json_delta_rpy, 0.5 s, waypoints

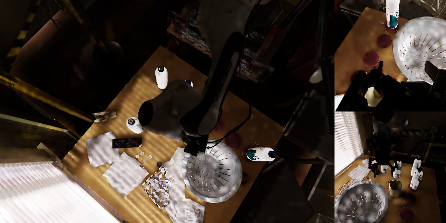R 578 203 270, -22 58 -78, 94 33 -2, 85. Camera 707 116 1009, -19 -14 -97, -56 83 -1

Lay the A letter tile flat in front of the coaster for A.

{"arm": {"position": {"x": 60.9, "y": -172.8, "z": 10.2}, "rotation": {"roll": -11.1, "pitch": -2.7, "yaw": -8.2}, "grip": 0.68}}
